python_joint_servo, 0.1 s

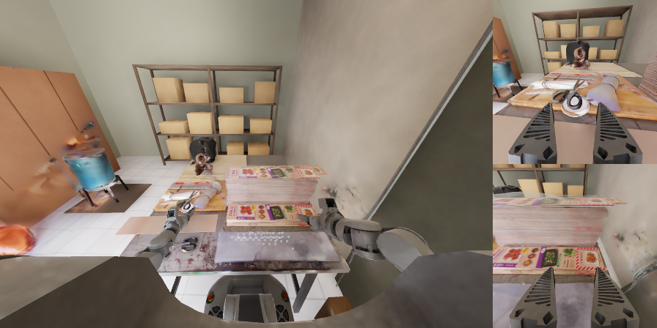R joints -112 -31 11 -137 54 -55 -30, 246 -298 166, 77 -1 -64, -1 -100 0, 99. L joints 78 41 39 -66 -53 -18 17, 406 400 48, 93 13 -34, 14 -99 0, 106. Base. Camera -237 23 718, 88 -2 -47, -1 -100 1
right.servo_j([-1.953, -0.545, 0.187, -2.399, 0.943, -0.962, -0.520])
right.gripper.move(0.099)
left.servo_j([1.362, 0.717, 0.683, -1.158, -0.931, -0.315, 0.294])
left.gripper.move(0.106)
base.move(0.000, 0.000, 0.000)

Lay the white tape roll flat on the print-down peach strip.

right.gripper.move(0.100)
left.servo_j([1.324, 0.677, 0.691, -1.071, -0.924, -0.331, 0.256])
left.gripper.move(0.108)
